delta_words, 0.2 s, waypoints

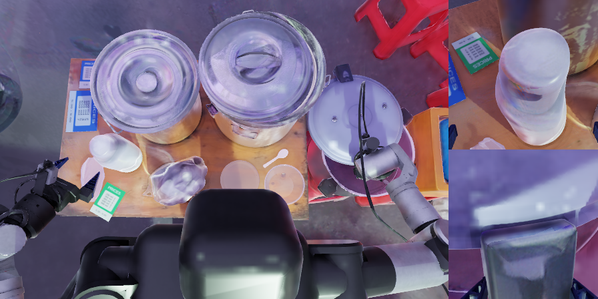R 537 1130 122, 32 95 6, 93 -33 18, 58. L -416 905 113, 33 59 74, 91 0 -41, 103. Camera 1151, 0 98 18, 100 0 0

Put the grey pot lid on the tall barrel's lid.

R left 8 near 4 cw 1 close 41
